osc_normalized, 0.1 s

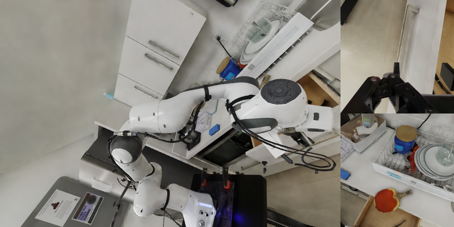R 325 -443 6, 20 47 -86, 82 40 41, 62. Camera -13 -764 542, 50 85 -15, 31 -34 -89

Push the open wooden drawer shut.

[-0.043, -0.006, -0.089, 0.023, -0.105, -0.054, -0.42]
